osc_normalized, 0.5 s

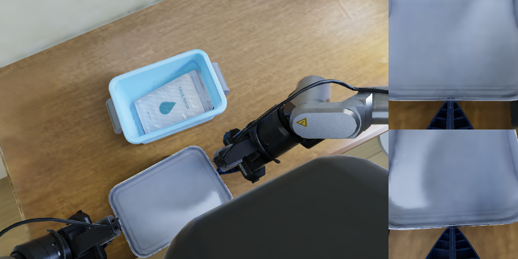R 231 -103 47, -4 63 -78, 100 6 0, 0. L 217 171 48, 6 -63 -77, -100 -6 -2, 0. Camera 145 10 853, 24 -12 -96, -44 -90 0

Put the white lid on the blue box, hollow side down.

[0.003, -0.056, 0.095, 0.194, 0.013, -0.018, 1.00, 0.016, -0.040, 0.095, -0.185, -0.009, -0.017, 1.00]
